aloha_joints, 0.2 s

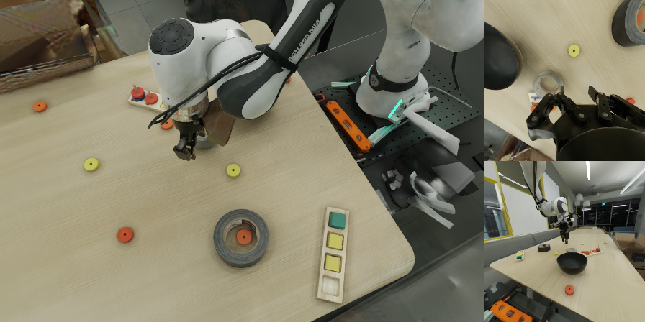R joints 13 15 -11 -120 0 136 43, 580 19 97, 0 -3 -100, 65 76 -2, 59. Camera 627 436 795, -17 -43 -89, -93 38 0
[0.226, 0.258, -0.188, -2.103, 0.001, 2.379, 0.742, 0.70]

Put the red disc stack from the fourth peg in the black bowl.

[0.161, 0.234, -0.207, -2.125, 0.043, 2.375, 0.622, 0.69]
